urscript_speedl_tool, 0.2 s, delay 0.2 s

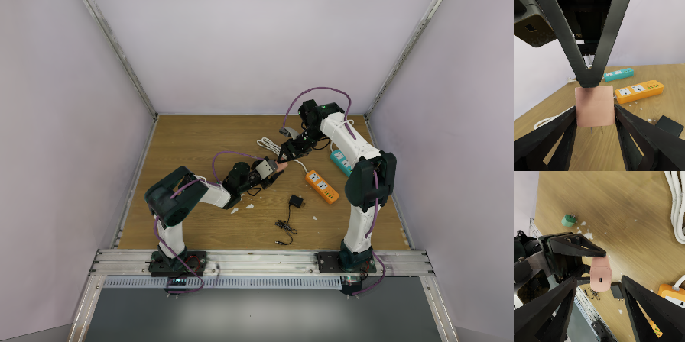R 107 674 456, -55 82 -13, 65 53 55, 58. L 79 715 445, 83 14 54, 51 21 -83, 43. Camera 849, 0 86 51, 100 0 0

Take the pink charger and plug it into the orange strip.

speedl(in_tool([0.002, -0.001, 0.021, 0.00, 0.00, 0.00]), a=5) # right
rq_move(83) # right
speedl(in_tool([-0.002, 0.001, 0.000, 0.00, 0.00, 0.00]), a=5) # left
rq_move(166) # left
